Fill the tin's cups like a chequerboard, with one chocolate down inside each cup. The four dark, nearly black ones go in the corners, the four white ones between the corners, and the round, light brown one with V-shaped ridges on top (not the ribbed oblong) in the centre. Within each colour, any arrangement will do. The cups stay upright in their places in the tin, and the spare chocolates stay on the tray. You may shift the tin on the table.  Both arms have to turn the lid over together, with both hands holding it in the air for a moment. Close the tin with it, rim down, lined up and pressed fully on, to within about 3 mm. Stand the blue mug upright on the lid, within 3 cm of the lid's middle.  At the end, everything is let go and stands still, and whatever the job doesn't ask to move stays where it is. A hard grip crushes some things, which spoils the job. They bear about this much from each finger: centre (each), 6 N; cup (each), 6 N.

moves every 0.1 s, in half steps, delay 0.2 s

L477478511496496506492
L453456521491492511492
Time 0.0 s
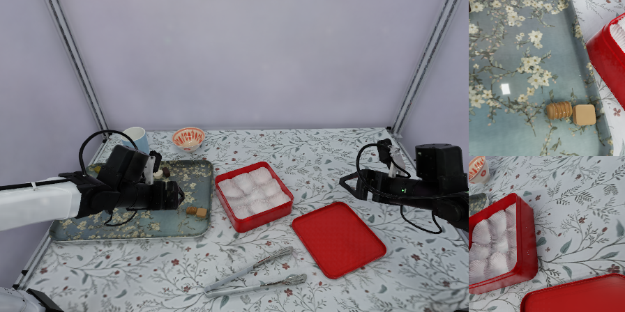C541 R573631367449552568584548526092 L455643368534574558594473480093

L425422539489488517486
L411394550489488519490
L403392546484488525484
L400406534476490529489
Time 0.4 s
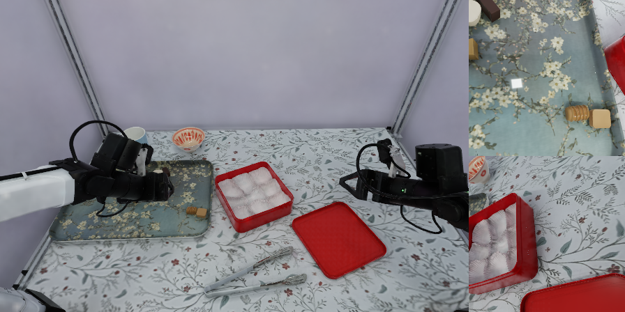C541 R573631367449552568584548526092 L448637373526577557596477487079

L400420522472492528484
L399424518470492528490
L409434510472492526488
L420440505476494525494
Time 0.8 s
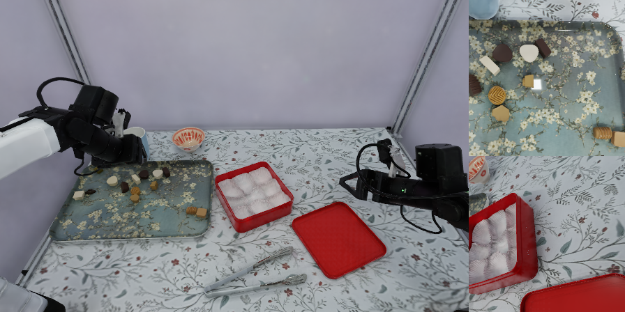C541 R573631367449552568584548526092 L433620382514583554599486496059

L436456496479496521493
L446464495483496517500
L462478492487498513500
L476486492491500509500
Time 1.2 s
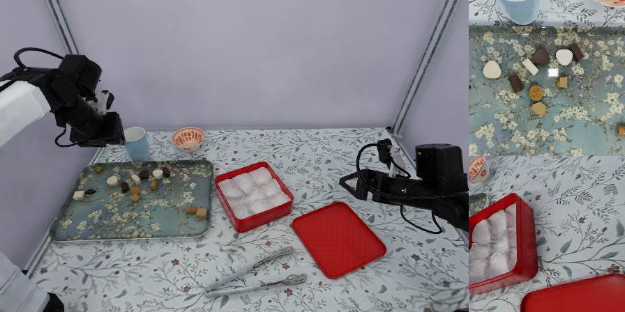C541 R573631367449552568584548526092 L424611386505588547600494501050

L485492491495500508500
L488488497
L488486501
L490484503
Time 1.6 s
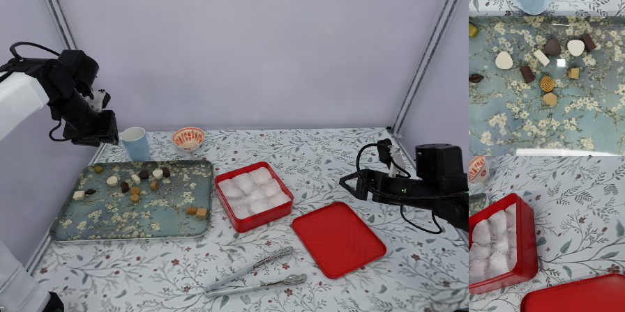C541 R573631367449552568584548526092 L420610385501591541600498502048

L492486505
L494490504
L496498502
hold
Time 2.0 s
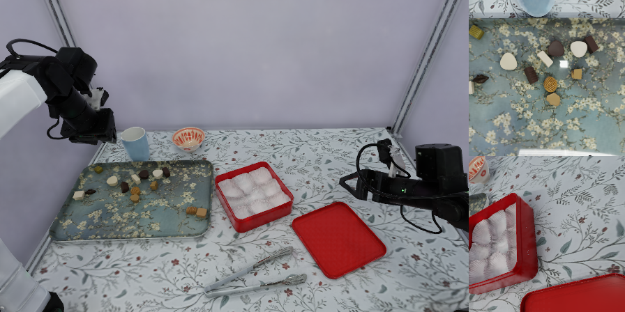C541 R573631367449552568584548526092 L419608385499591543600500502048

hold
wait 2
L485528517492492495500
L470556534486484493500
L450592557477472490500
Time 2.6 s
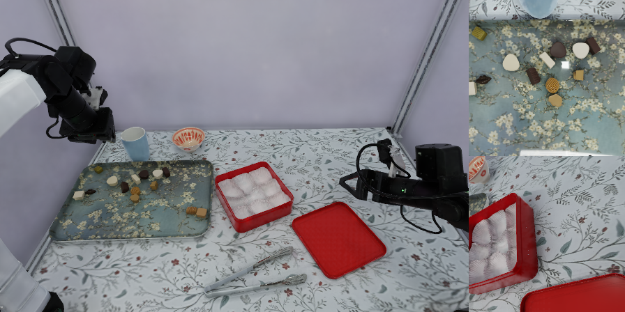C541 R573631367449552568584548526092 L419608385499590543600500503048

L445610571473466486500
L447612581475460482500
L447610583477458480500
L455600573481460483500
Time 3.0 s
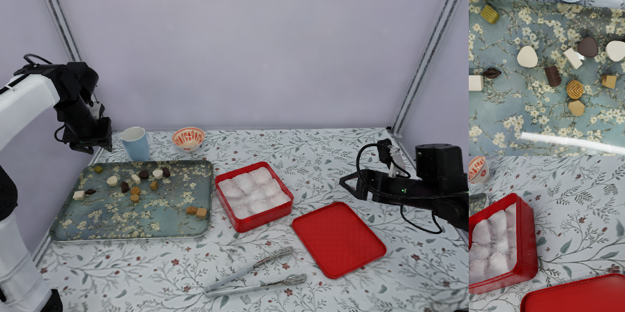C541 R573631367449552568584548526092 L409623392494596527599502515048

L462594564483464483500
L479580541487472485500
L492568524491480487500
L503554508495486490500
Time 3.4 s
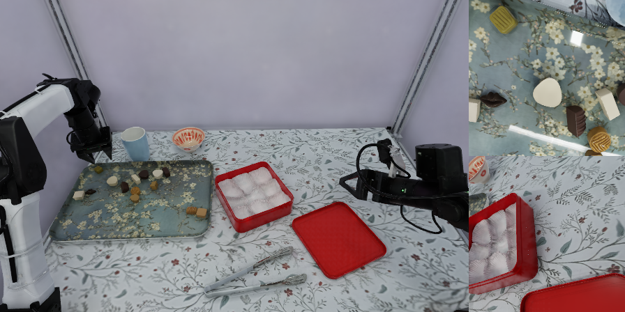C541 R573631367449552568584548526092 L399642404495599515594500533048

L511542509501492492500
L512530507503494492500
L512526501501494492500
L512518499499494492500
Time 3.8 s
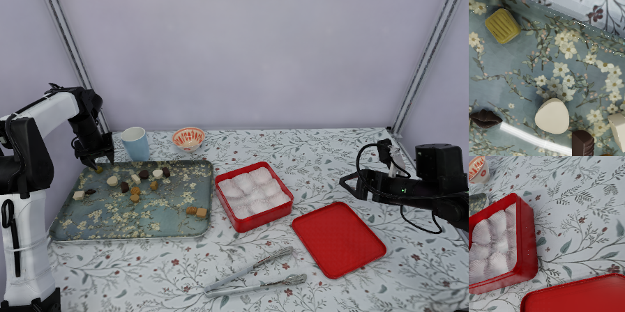C541 R573631367449552568584548526092 L397649407496599511593499538048

L512516497499494492500
L510516495498494494500
L510514495498496494500
L508512495498496494500
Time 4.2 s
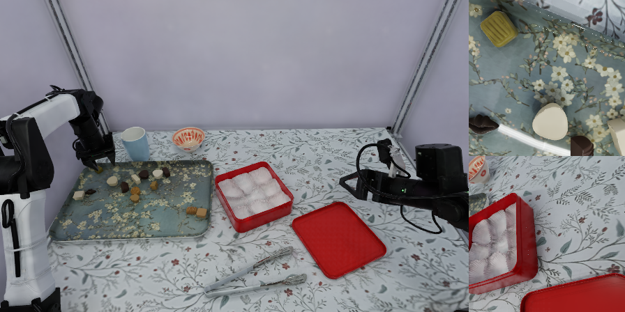C541 R573631367449552568584548526092 L398650407497599512592498538048

L508504499
L504502500
L502500498
hold
